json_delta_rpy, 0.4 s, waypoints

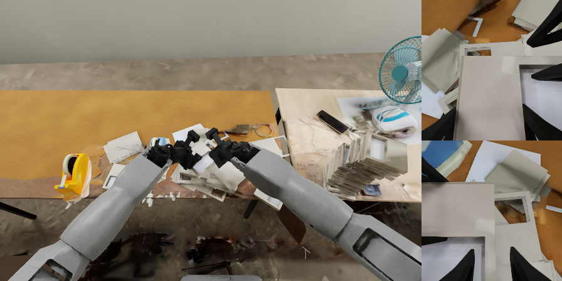R 598 52 143, 48 45 -76, 68 -73 0, 35. L 596 130 138, 48 -51 -72, -73 -69 0, 59. Base. Head 0 56. Camera 159 61 887, 56 0 -83, 0 -100 0

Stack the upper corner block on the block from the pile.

{"right": {"position": {"x": -4.7, "y": 3.7, "z": 23.9}, "rotation": {"roll": 0.7, "pitch": -0.2, "yaw": 0.4}, "grip": 0.40}, "left": {"position": {"x": -0.2, "y": -0.7, "z": 0.4}, "rotation": {"roll": -0.2, "pitch": 0.0, "yaw": -0.1}, "grip": 0.21}}
